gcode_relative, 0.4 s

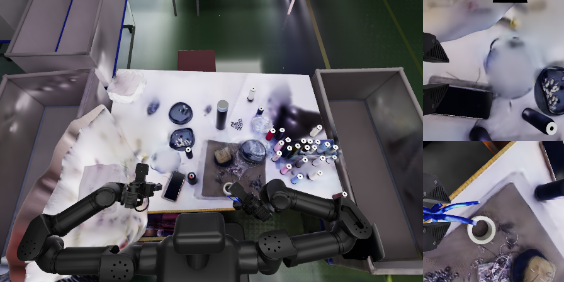R 218 -183 374, 21 21 -96, 71 -70 1, 28. L 307 229 380, 30 -5 -95, -18 -98 0, 31. Camera 64 -36 1487, 39 -2 -92, -4 -100 1

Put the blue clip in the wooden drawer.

T1 G91 G1 X-14.0 Y57.6 Z0.1 A0.7 B-0.7 C8.1 S0.0
